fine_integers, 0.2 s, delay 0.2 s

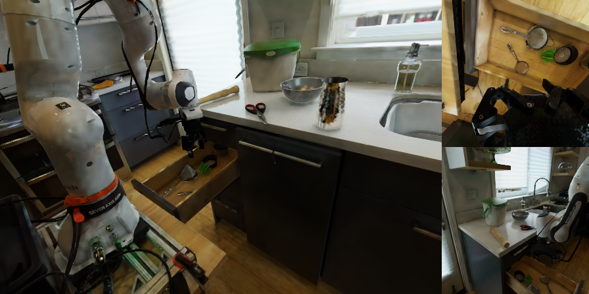R 407 84 -118, -11 -9 -99, 94 30 -13, 89. Camera -81 -571 368, 60 62 -50, 66 -74 -13
40654,8413,-11841,-18229,-25046,2159,8856

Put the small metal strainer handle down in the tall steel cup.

40579,8478,-17952,-18244,-24844,1998,8860
